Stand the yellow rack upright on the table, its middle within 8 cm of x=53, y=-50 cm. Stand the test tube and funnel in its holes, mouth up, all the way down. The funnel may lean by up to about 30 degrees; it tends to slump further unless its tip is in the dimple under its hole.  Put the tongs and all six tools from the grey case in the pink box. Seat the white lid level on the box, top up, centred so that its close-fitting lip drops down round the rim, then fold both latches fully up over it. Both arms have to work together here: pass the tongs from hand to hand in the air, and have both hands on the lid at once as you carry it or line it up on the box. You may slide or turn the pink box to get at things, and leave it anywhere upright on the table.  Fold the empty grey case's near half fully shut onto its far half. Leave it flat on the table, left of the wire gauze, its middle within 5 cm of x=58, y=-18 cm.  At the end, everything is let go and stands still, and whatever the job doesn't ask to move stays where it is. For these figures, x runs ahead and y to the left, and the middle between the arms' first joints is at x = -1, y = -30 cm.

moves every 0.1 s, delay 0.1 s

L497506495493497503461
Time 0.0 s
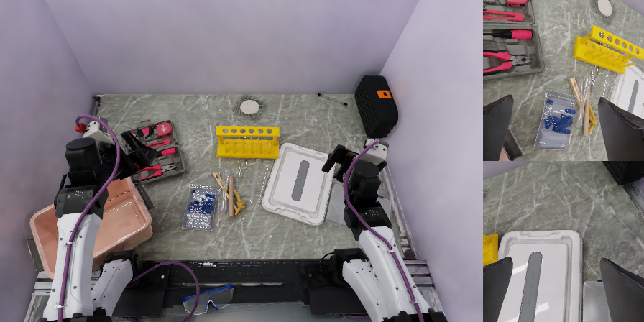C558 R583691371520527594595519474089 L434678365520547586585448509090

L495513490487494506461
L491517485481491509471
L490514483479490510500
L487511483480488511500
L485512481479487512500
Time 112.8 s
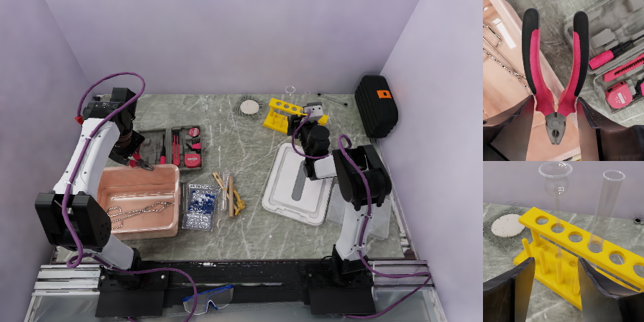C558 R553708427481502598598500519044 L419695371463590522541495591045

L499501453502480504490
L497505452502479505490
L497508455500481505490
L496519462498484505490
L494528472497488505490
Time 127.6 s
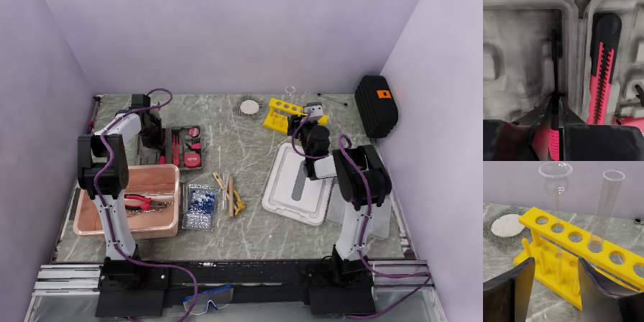C558 R553708427481502598598500519044 L430738411512591539598483510009

L498500499499499501492
L498491499
L498482499
L498472499
L499463499
L499454502
L500448502
L501454502503500499492
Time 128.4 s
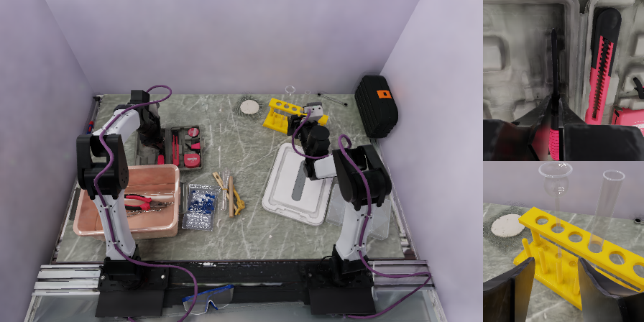C558 R553708427481502598598500519044 L429734410510593535598485512009

L502462502504500499492
L502469501505500499492
L502470503505500499492
L502470505506500499492
L502470505506500499492
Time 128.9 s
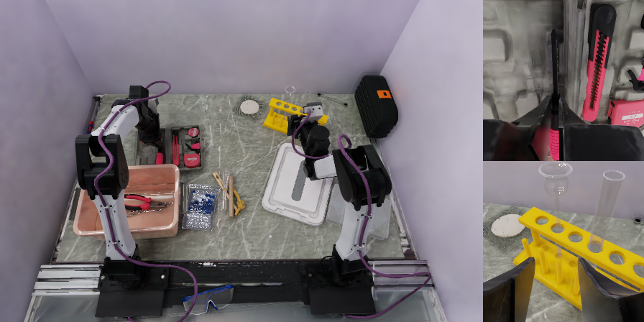C558 R553708427481502598598500519044 L429731409510594533598486512009

L502471506507500499492
L502477506506500499492
L502488504504500499492
L502500502
L501508499
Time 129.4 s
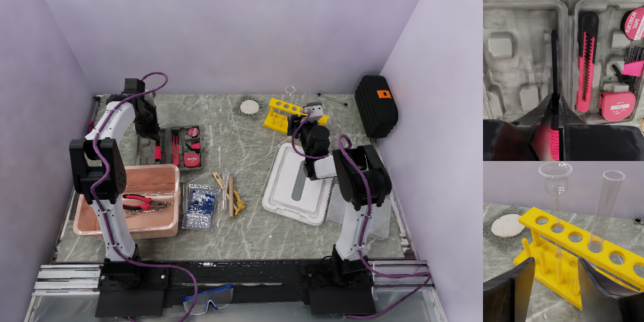C558 R553708427481502598598500519044 L429721411509591540598485511009

L501508499
L501508499
L502508499
L502508499
L501508499
L501508499
L500508499
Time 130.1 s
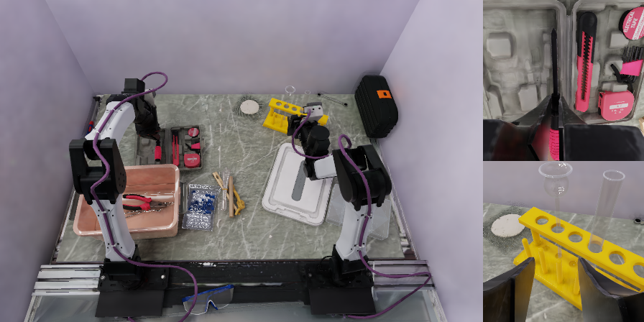C558 R553708427481502598598500519044 L429721411510591540598484511009

L500507499
L500506499
L500503499
hold
hold
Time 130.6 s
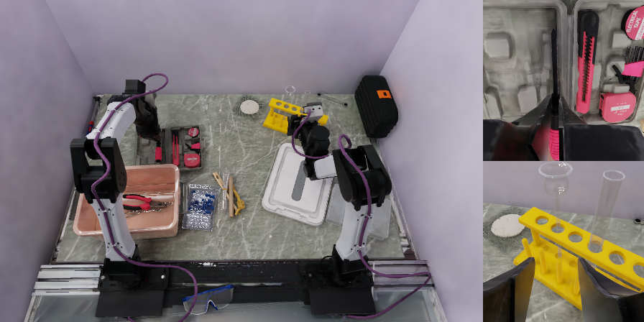C558 R553708427481502598598500519044 L429723411510592539598484511009

hold
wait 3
R485501495499495499460 L500491495499495500492
R470503490497489499460 L499483489499489501492
R461504487496485498468 L499476485499485502492
R451505483494480498500 L496468479499481504492
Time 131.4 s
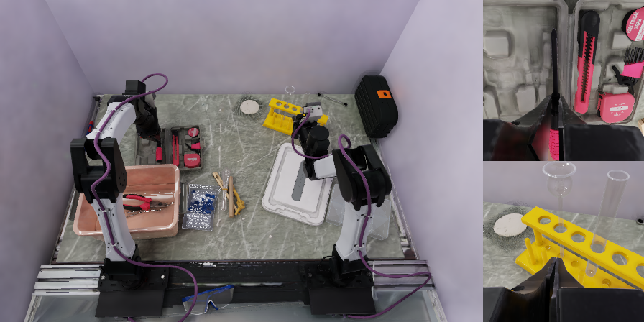C558 R551709427478503597597500522001 L429723410509592538598484515009

R447504481494478498500 L495458477501479505492
R453501482494480498500 L496456478502480505492
R452498482495479498500 L495456477501479505492
R450496483496479498500 L493460475499478506492
R453493486497480498500 L493466475498479505492
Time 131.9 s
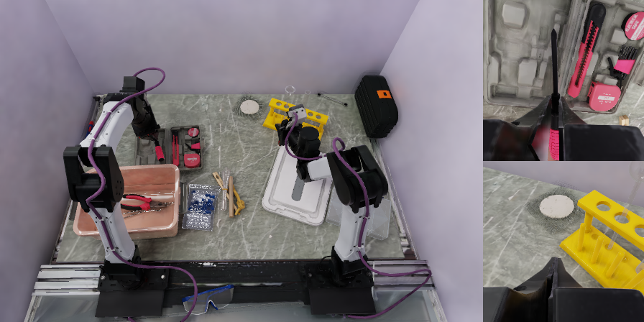C558 R535713421457511589590502543000 L429713404499592539593486535009

R451493487497479498500 L492463473499478506492
R450496488496478497500 L492458473502477506492
R454498490496480497500 L492456475503478506492
R451504490495479497500 L491457472504478506492
R450512491493478496500 L490461467503477506492
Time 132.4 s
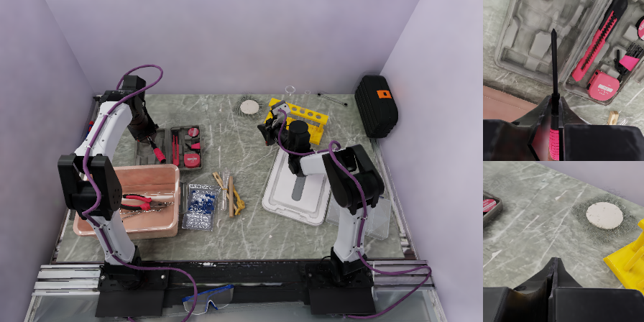C558 R518710418437514577578503563000 L428706396488593534582491556009

R454518492492480496500 L490465468503479506492
R453523493491479495500 L490470461503478506492
R453524493491478495500 L490476454502477506492
R455522494492479496500 L490483453501478506492
R456522495492479496500 L489486450502479506492
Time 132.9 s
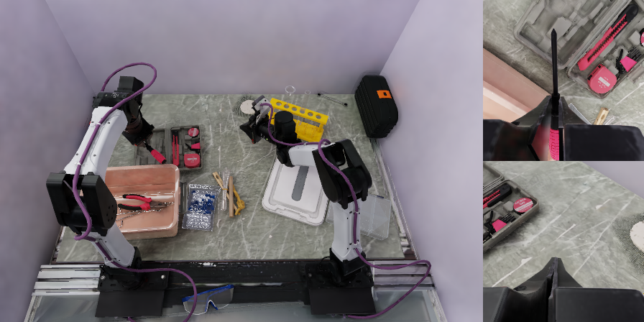C558 R502713419422519560562505578000 L426697386478592533567490573009

R457523494492480496500 L488489449503479506493
R455523497492479496500 L487491445503479507492
R466520494493484496500 L489490459503484506492
R467521494493483496500 L489491460503484506493
R466522493492483496500 L488494458503483506492
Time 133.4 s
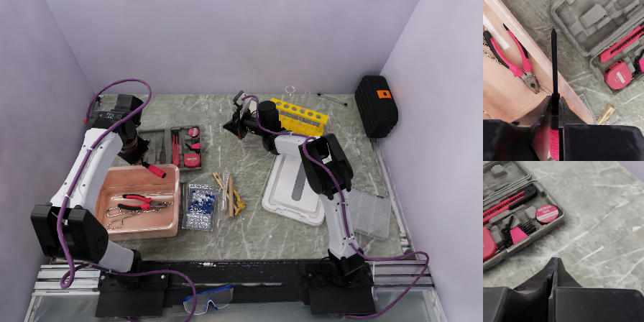C558 R488717421412523542545509589000 L425695369470590530551488585009

R460521498493481496500 L487498448502481507493
R467521494493484496500 L488495456502485507492
R467525491492483495500 L487495456503484507492
R466525491491482495500 L486499455502483507492
R460523496491480496500 L485505448501481507492
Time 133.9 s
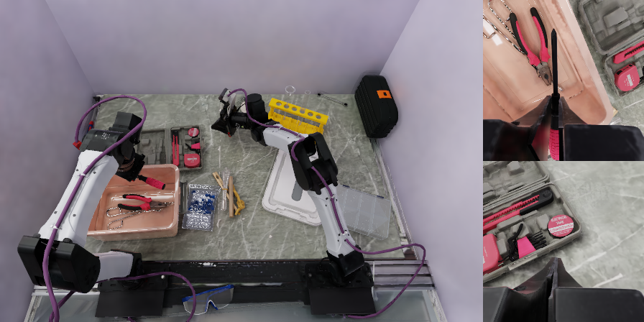C558 R476720424407526527530511595000 L425695356464589529536485592009

R470523491491484496500 L486501458500485507492
R484524483491488495500 L485512467498487507493
R495522479491492495500 L486524474496489507492
R498513485494494497500 L487533476494491507493
R498508489496495498500 L489535485495494507493
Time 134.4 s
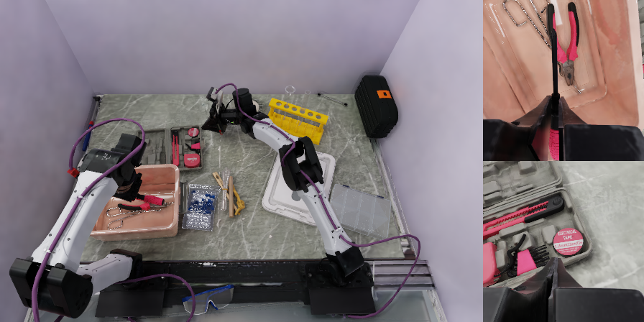C558 R467724425405529514519515597000 L423701342459589520522488597009

R497507491497496499500 L490534495497496506492
R497506493498497499500 L491532500498498506493
R497507494 L491535502497498505492
R498506496 L492536504496499505492
R498502498 L492536504496499505492
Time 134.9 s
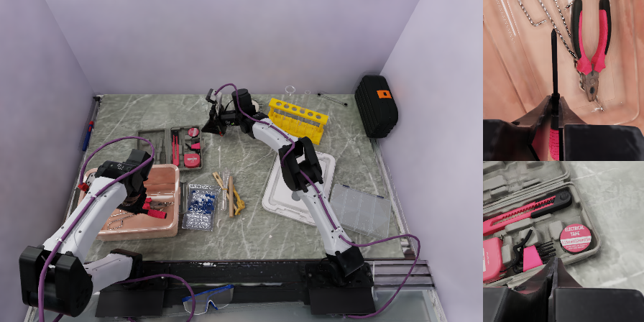C558 R467726423405530510516518597000 L423717339458590512520497598009

L492532503497499504492
R500497501 L493525504499500504492
R500497502 L493519503500500503493
R500498501 L494514502500500504492
R500498501 L493512500499500504493
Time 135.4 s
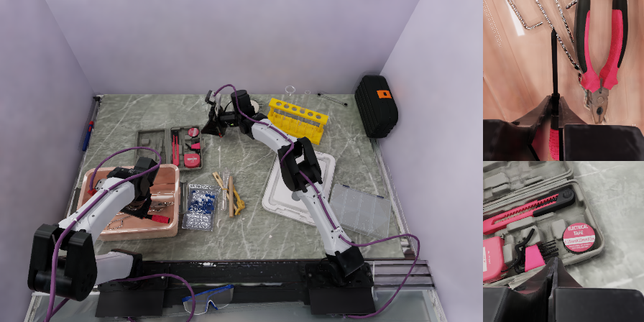C558 R467726423405531509515518597000 L422729340457590508519500598009

R500498501 L493510499499500504493
R500498501 L493509498499500504492
R500498501 L493508497498500504492
R500498501 L492507497498500504492
R500498501 L492508496498500504493
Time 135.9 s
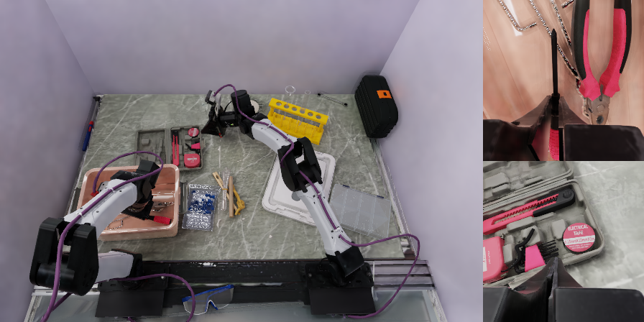C558 R467726423405530509515518597000 L423734341457590509519499598009

L492506496498500504493
L492503495498500504493
L492500496498501504493
L492499495498501504492
L492499494497501504492
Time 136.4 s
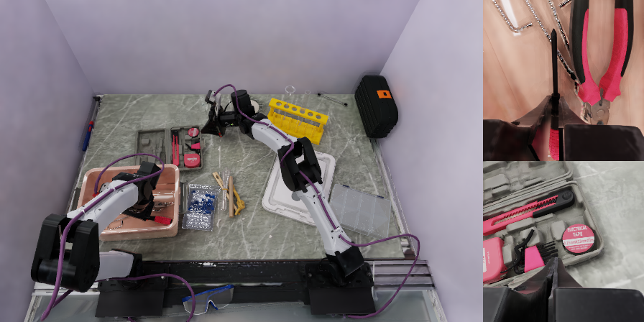C558 R467726423405530509515518597000 L423736341457590510518498598009

L492498494497500504492
L492498494497500504492
L493498495497500504492
L494498496498501504492
L496498497498501503493
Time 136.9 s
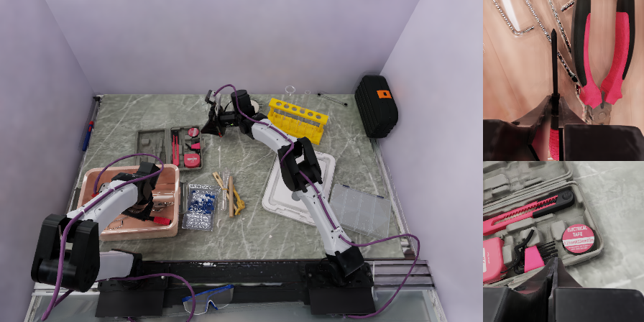C558 R467726423405530509515518597000 L422736341456589509519499598009

L498498498
L499499500
hold
L501499502
L501499502
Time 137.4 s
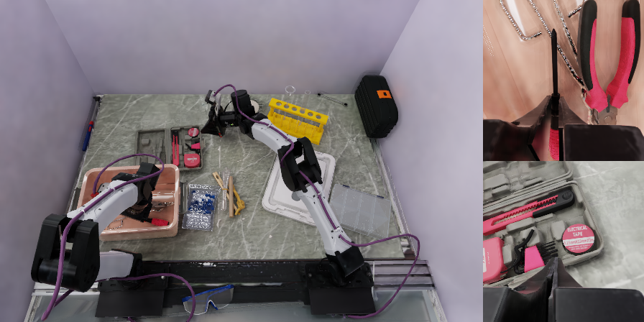C558 R467726423405530509515518597000 L420736339454588507519502598009

L501499502
L501499502
L501499502
L501499502
L501499502
R496502501 L501499502501500499521
R493504501500499500500 L501499502501500499521
R489507501500498500500 L501484502501500499520
R486509501500497500500 L502469502
R489516499498497499500 L502469502
R493525496496498498500 L501464499502500500500
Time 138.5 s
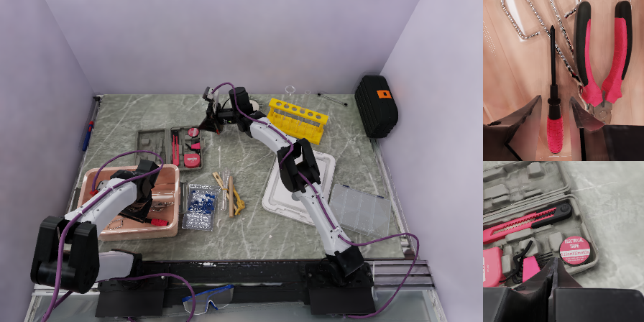C558 R464723424404528510514514598000 L421731341454588509519500598029

R497528495495498497500 L500464492501500500500
R498525497496498498500 L500458491501500500500
R498522498497499498500 L500452493503499500500
R498522497497499499500 L500451493502499501500
R498521497 L499454491501500501500
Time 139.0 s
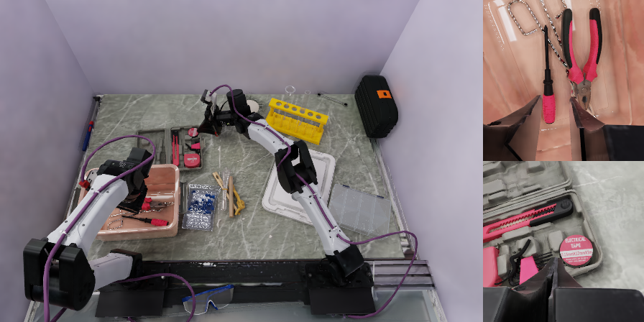C558 R463726424405529508514516598000 L421717342455588514519495598029

R498521497 L501456497500502502500
R498523497 L503457503500505502500
R499525497 L504462507499507502500
R499526497498498499500 L507476519496512502500
R499527497498498499500 L510488528493517502500
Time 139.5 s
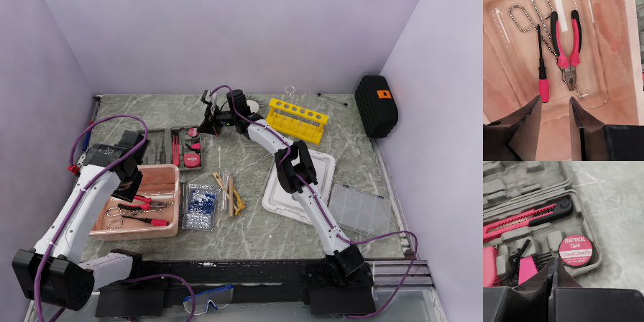C558 R463727424405529509514516598000 L422697345456588519523490597029

R499527496497499498500 L509497525493516502500
R499526496497499499500 L512499531494519501500
R499524497 L515498536495521499500
R499523497 L515496534497518498500
R499525496498498499500 L518498540497519497500
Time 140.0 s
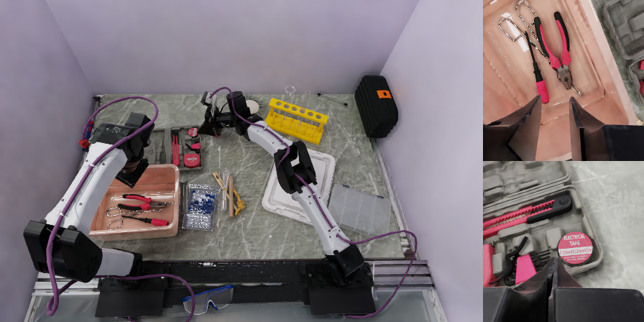C558 R463729424405529509514516598000 L424695355456588519542502591029

R499526496498498499500 L519499540496521497500
R499526496497499499500 L517498535498518496500
R499525496497499499500 L520500539497520496500
R499523496497499499500 L521502539496522496500
R499522496497498498500 L519501533498518496500
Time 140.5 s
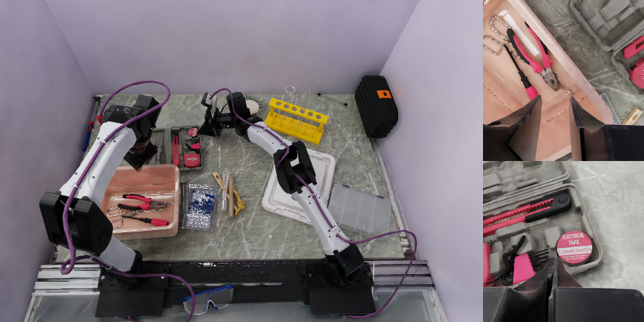C558 R463730424405529509513515598000 L428695366460589521558507581029

R500523496497498498500 L520507535497520496500
R499522496497499498500 L522510534496522496500
R500518495497499499500 L525513540495525496500
R499510496 L527520543495527496500
R500510497 L527528538495528496500
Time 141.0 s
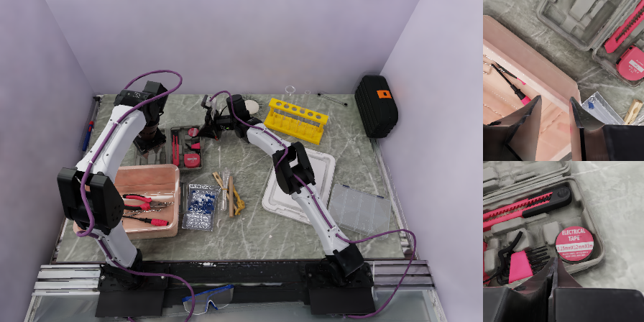C558 R462733424405529508513516598000 L432698378465591522574513566029

R501509497 L528532535495529496500
R501509497 L523522527498522495500
R501509497 L523524526499522495500
R501509497 L523527526499522495500
R501509497 L522524524500519495500
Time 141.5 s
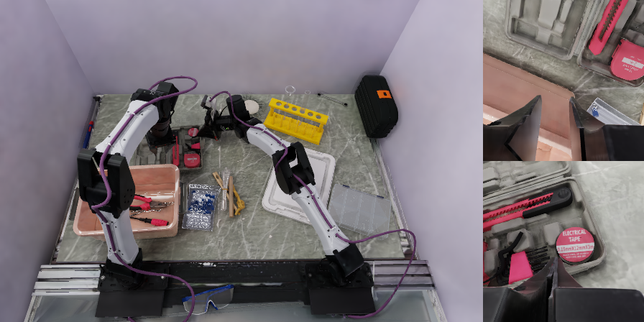C558 R462733424404528508513516598000 L437709388472594521590518539029

R501509498 L523530523499518495500
R502508498 L522528520500516495500
R502508498498500498500 L521525519500515495500
R502508498498500498500 L519524517500514495500
R502508498498500498500 L517523513500511495500
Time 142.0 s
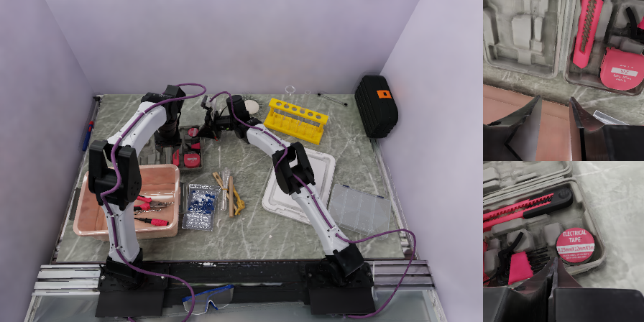C558 R462733424404528507512515598000 L440719393476595521596519521029

R502508498497500498500 L515520510501508495500
R502508498497500498500 L514516508502505495500
R502507498497500498500 L513517505502504496500
R501507498 L512519502500503496500
R501507498 L512521500500503496500
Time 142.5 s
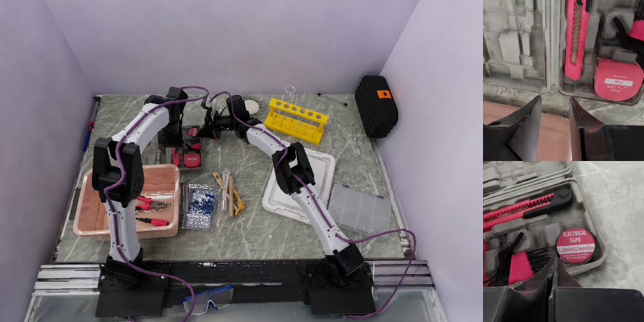C558 R462733424404528507512516598000 L441723396479595523597518515029

R501506498 L512520501500503496500
R501506499 L512518500500502496500
R501506499 L512514501500502496500
R501506498 L512511501500502496500
R502506499 L512511500499502496500
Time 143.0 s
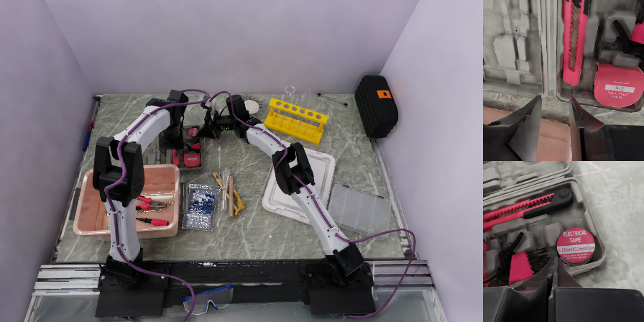C558 R462733424404528507512516598000 L441726396479595523597518515029

R502506499 L512511499499502496500
R501506499 L512510499499502496500
R501506499 L510509499500502496500
R501506499 L507506499
R501505499 L503503500
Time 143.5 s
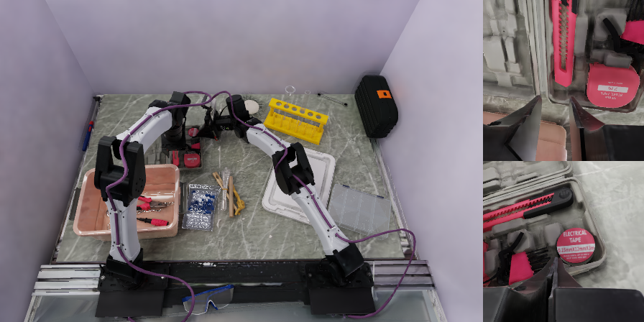C558 R462733424404528507512516598000 L444728396481596523598516513029

R502506499
R501506499 L499498501
R501505498 L499498500
R502505499 L498498500
R502505499 L498498500
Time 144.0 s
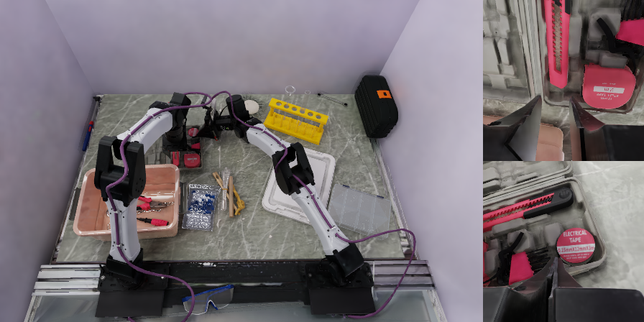C558 R462733424404528507512516598000 L445729396483596523598514513029

R501506499 L498499500
R501505499 L498498500
R501505499 L498498500
R501506499 L499499500
R501506499 L499499500
R501506499 L497501500
R501505499 L495504500500501501500
R501505499 L494505500
R502505499 L496508500
R501505499 L497508502
R501506499 L497508503
R501505499 L497506503
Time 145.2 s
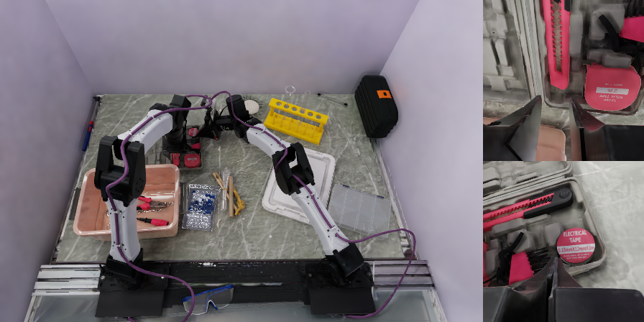C558 R462733424404528507512516598000 L444731396483596523598515511029

R502506499 L497504503
R502505499 L497503502
R501505499 L497503502
R501506498 L497503501
R501505499 L497503501
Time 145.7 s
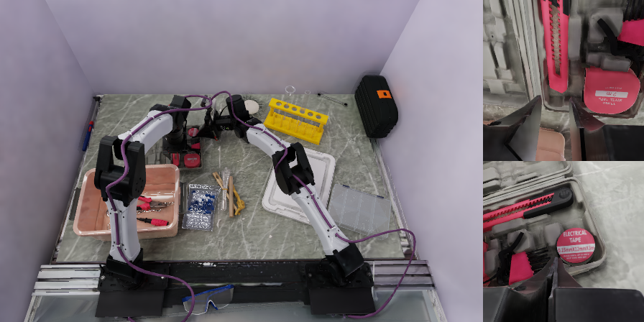C558 R462733424404528507512516598000 L444732396483596524598514511029

R501506499 L498503500
R501505499 L499502500
R501505499
R501505499
R501505499
R501506499
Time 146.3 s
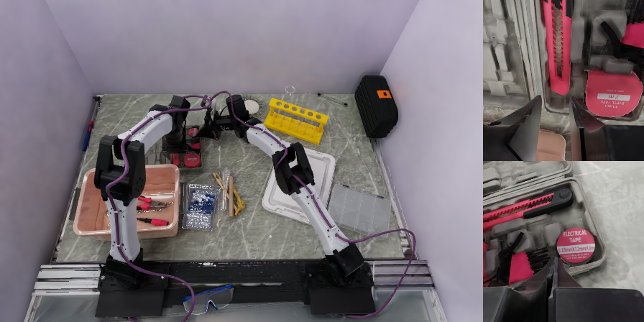C558 R462733424404528507512516598000 L444732396483596524598514511029

R501505499
R501505499
R501505499 L501505500
R501505499 L502510499
R502506499 L504514499
R501506499 L504515499
R501505499 L504512501
R501505499 L503509502
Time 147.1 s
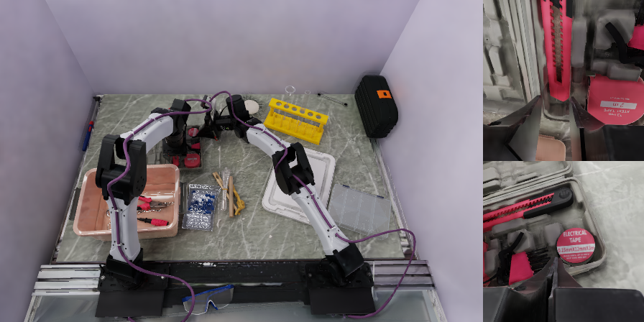C558 R462733424404528507512516598000 L443736396482596522598515511029

R501505499 L503508503
R501505499 L503510502
R501505499 L503512502
R502505499 L503512502
R502505499 L503511502
R501505499 L503511502
R501506499 L503511502
R501505499 L504511502
R501505499 L504512502
R501506499 L504512502
R501506499 L503511502
R501506499 L503511502
R501505499 L504511502
R502505499 L504512502
R501505499 L504512502
R501505499 L503512502
R501505499 L503507502
R501505499 L503503502
R501505499 L503499502
R502505499 L503495502
R501505499 L504493503
R502505499 L505491504
R501506499 L505492504
R501505499 L505492504
R502505499 L505492504
R502505499 L505492504
R501506499 L504492504
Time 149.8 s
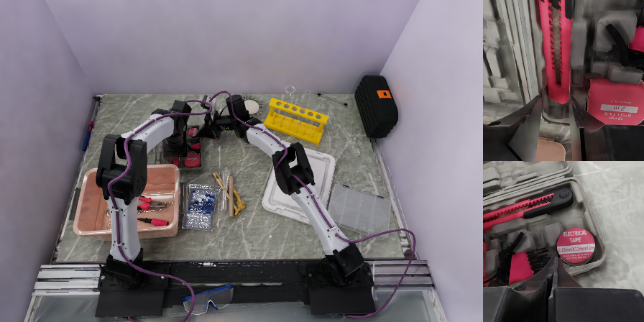C558 R462733424404528507512516598000 L443737396482596523598516511029

R501506498 L504493504
R501505499 L503495502
R501506499 L502498500
R501505499 L502500499
R501505499 L502500499
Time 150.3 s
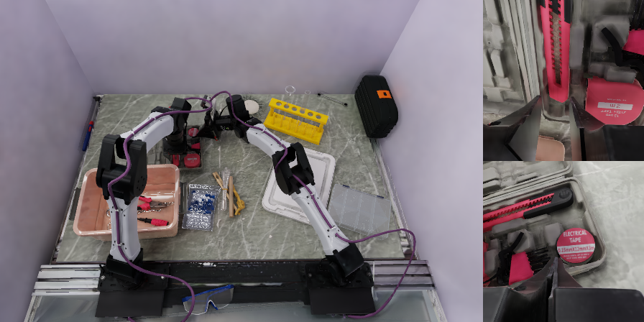C558 R462733424404528507512516598000 L444735397482596523598515511029

R501505499 L502500500
R502505499 L502500500
R501505499 L502500500
R501506499 L502500500
R501505499 L502500500
R501505499
R501506499
R501505499
R501505499
R501506499 L501502500
R502506499 L502504500
R502505499 L502506500
R501506498 L502509500
R501506499 L501511500
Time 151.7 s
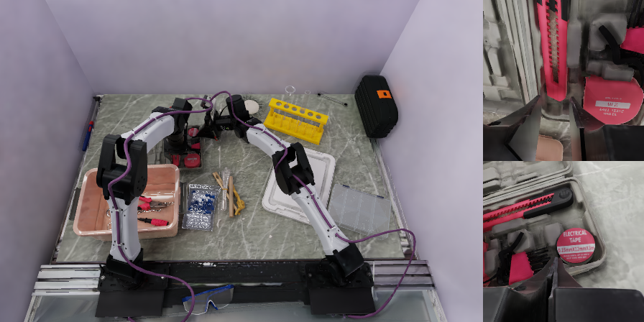C558 R462733424404528507512516598000 L445735397483596523598515511029

R501506499 L501515499
R502505499 L500517498
R501505499 L499520496
R501506499 L499517495
R502506499 L499514495
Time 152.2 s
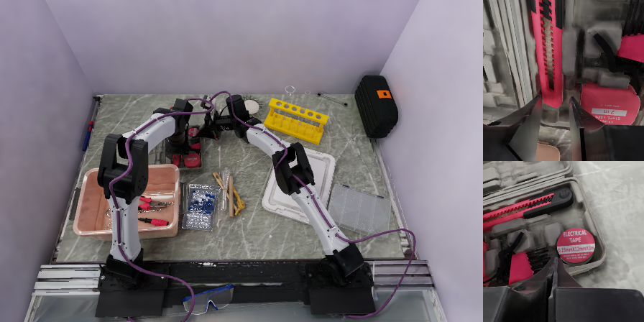C558 R462733424404528507512516598000 L445737398483595525598514512029

R501506498 L499511496
R502505499 L499510496
R501506499 L499510495
R501506499 L499509495
R501505499 L499507495
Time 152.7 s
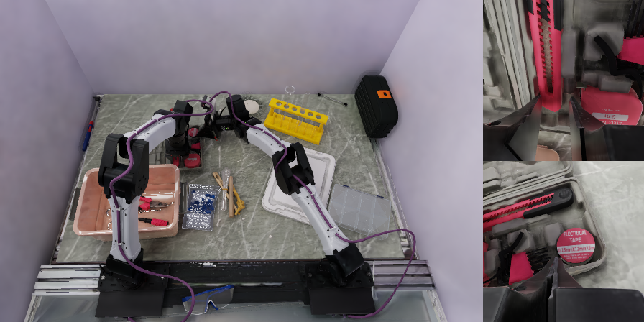C558 R462733424404528507512516598000 L445738398483595525598514512029

R501506499 L499507495
R502506499 L499507495
R502505499 L499507495
R501506499 L499507495
R501506499 L499507495
R501505499 L499507495
R502505499 L499507495
R501506499 L499507495
R502505499 L499507495
R501506499 L499504495
R501506499 L499501495
R502506499 L497500496
R502505499 L495500496
R501505499 L495500496
R501506499 L494500496
R501505499 L495502496
R501505499 L496504495
R501506499 L497506495
R502505499 L497507494
R501505499 L497507494
R501506499 L497507494
R502506499 L497507494
R501505499 L497507494
R501506499 L497507494
R501505499 L497507494
R501505499 L497507494
R501505499 L497507495
R502506499 L497507495
R502505499 L497507494
R501506499 L497507494
R501506499 L497507494
R501505499 L497507494
R502505499 L497504494
R502505499 L497500493497501500500
R501506499 L497497493
R502506499 L497493492
R501505499 L496493492
R501505499 L496493492
R502505499 L496493492
R501505499 L496493492
R502506499 L496493492
R501506499 L496493492
R501505499 L497493494
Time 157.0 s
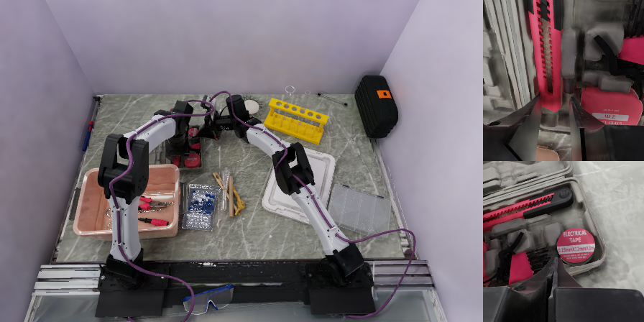C558 R462733424404528507512516598000 L445738397483595524598515511029

R501506499 L498493497
R501505499 L499493504
R502506499 L500493507504500500500
R501505499 L500495507504500500500
R501505499 L500497506503500500500
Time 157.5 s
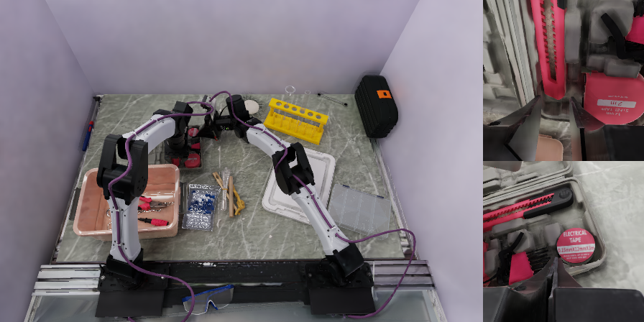C558 R462733424404528507512516598000 L445737394483596521598515510029

R502505499 L500499506
R502506499 L500500505
R502505499 L500500505
R502505499 L500500504
R501506499 L500501503
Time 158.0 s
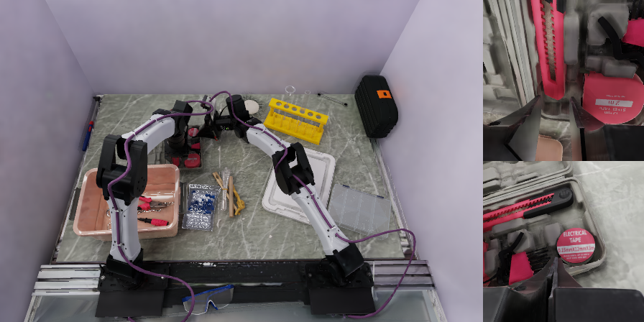C558 R462733424404528507512516598000 L445737395483596522598515510029

R501506499
R502505499
R501506499
R502505499
R501506499 L497501500
R501506499 L496502500
R501505499 L496504500
R501506499 L496506500
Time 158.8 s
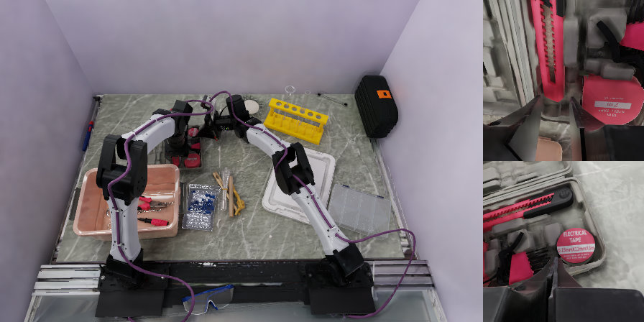C558 R462733424404528507512516598000 L445736396483596523598515510029

R501505499 L496508499
R502505499 L496511498
R502505499 L495513497
R501506499 L495515496
R501506499 L495514496
